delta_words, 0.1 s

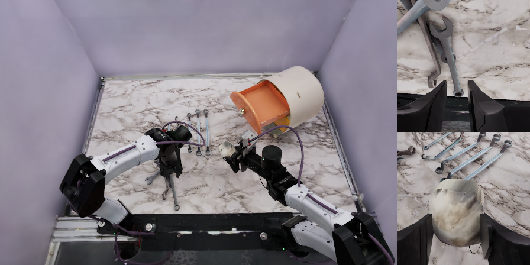R 98 814 409, -69 25 68, 70 -1 72, 54. L -124 879 351, 0 99 13, 99 -2 14, 28. Camera 954, -2 85 52, 100 3 0

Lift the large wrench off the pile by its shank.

R tipaway 0 close 5 L right 5 down 2 near 66 tipnear 5 ccw 5 open 1
